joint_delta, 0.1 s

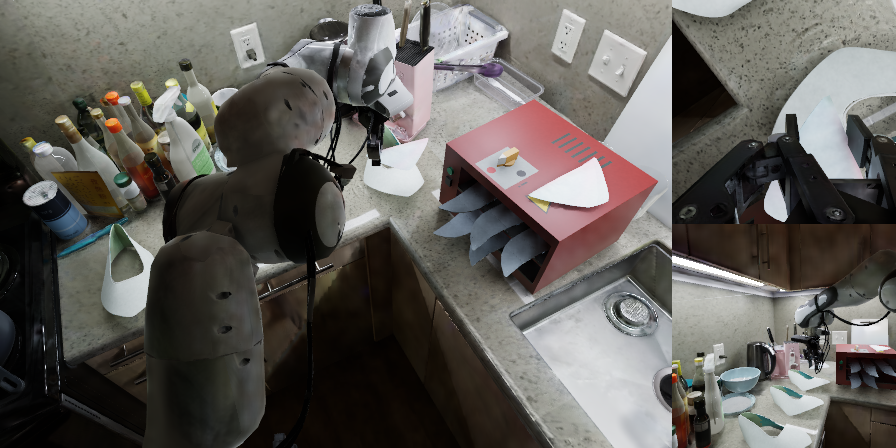R joints 3 50 -21 -65 17 112 77, 751 -137 136, -1 0 -100, 100 -7 -1, 40. Camera -11 -174 862, 60 13 -79, 8 -99 -10

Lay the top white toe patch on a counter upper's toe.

R499530503515506518516461
